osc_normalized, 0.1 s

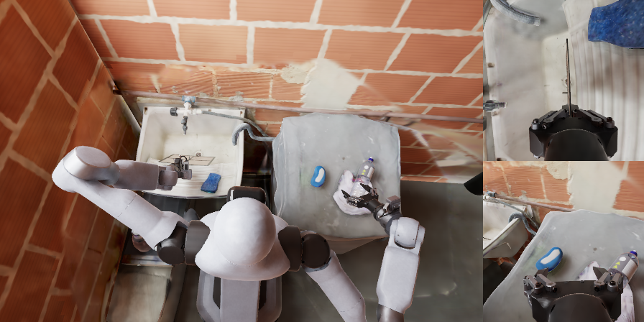R 296 -453 158, 77 30 -56, 36 -93 -1, 90. L 441 314 14, 61 -2 -79, -79 2 -61, 3. Camera -155 10 1220, 46 1 -89, 5 -100 1

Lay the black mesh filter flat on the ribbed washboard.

[0.000, 0.000, 0.000, 0.000, 0.000, 0.000, -1.00, -0.123, 0.052, 0.046, -0.013, -0.096, -0.033, 1.00]
